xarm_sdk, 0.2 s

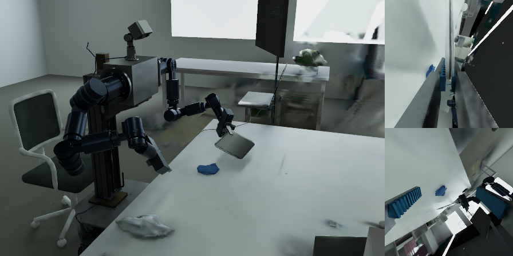R 330 -337 155, 0 80 -60, -68 44 59, 92. L 507 174 123, 51 -83 -22, 31 -6 95, 6. Camera 953 -1675 852, -32 88 -34, 94 34 0
right.set_servo_cartesian([330.3, -337.4, 154.8, 135.6, 33.1, -150.6])
right.set_gripper_position(850)
left.set_servo_cartesian([506.9, 173.8, 122.9, 103.3, 13.1, 34.5])
left.set_gripper_position(58)

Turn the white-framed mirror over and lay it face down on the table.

right.set_servo_cartesian([329.2, -403.3, 149.9, 145.6, 29.0, -145.8])
left.set_servo_cartesian([536.7, 173.9, 107.9, 107.5, 18.3, 40.2])
left.set_gripper_position(0)
